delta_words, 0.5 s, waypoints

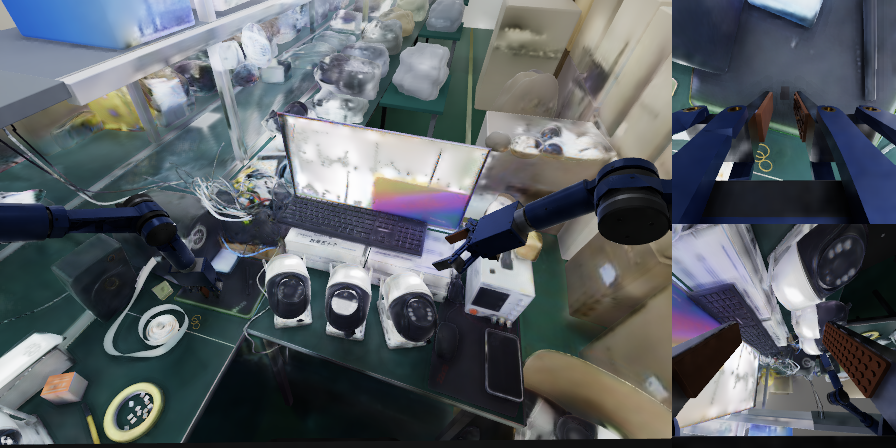R 229 526 444, -49 82 30, -51 1 -86, 75. L -350 777 507, -1 98 21, 100 0 2, 22. Base. Camera 803, 0 70 71, 100 0 0

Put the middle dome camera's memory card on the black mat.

R right 0 L right 27 up 75 near 32 tipaway 4 ccw 4 open 2 B500500500
